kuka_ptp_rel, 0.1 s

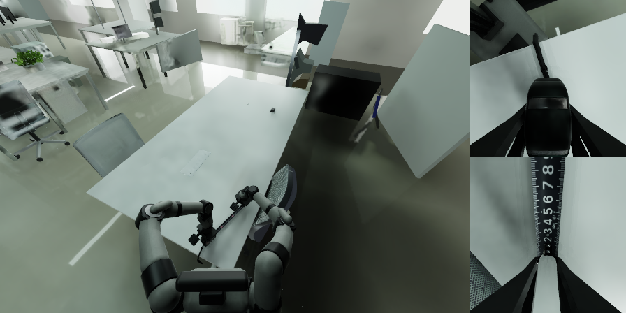R joints -49 23 -55 -66 -40 -15 -72, 531 -118 31, 3 -4 -100, 69 72 -1, 22. L joints -85 25 -104 -91 -63 -60 -25, 295 107 77, -16 16 -97, 69 72 0, 42. Camera -95 -53 1141, 70 -1 -72, -1 -100 0

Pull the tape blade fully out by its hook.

R: PTP_REL {A1 -0.03, A2 -0.20, A3 0.18, A4 0.41, A5 -0.12, A6 -0.26, A7 0.02}
R: GRIP(15.3)
L: PTP_REL {A1 0.03, A2 -0.16, A3 -0.04, A4 0.14, A5 0.27, A6 -0.14, A7 -0.20}
L: GRIP(31.5)
